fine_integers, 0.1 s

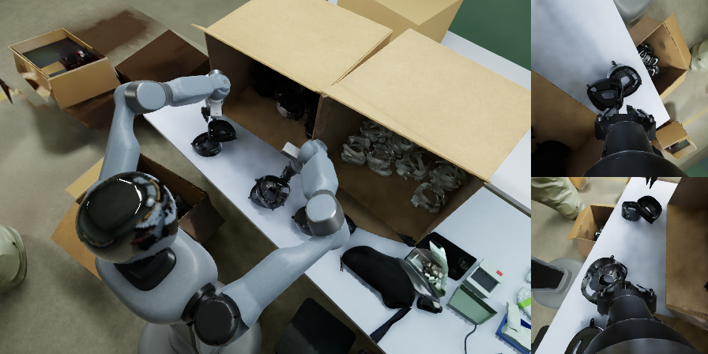R 572 42 80, -9 40 -91, 98 21 -1, 11. L 599 467 124, 3 35 -94, -72 65 22, 22. Camera -16 -362 1276, 40 33 -85, 63 -78 0
57188,4250,8043,-17497,-21708,-3668,1051,59935,46668,12408,-11512,27016,4639,2223

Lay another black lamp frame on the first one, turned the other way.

57181,4060,7584,-17509,-21669,-3652,0,59931,46662,12411,-11502,27016,4646,2252
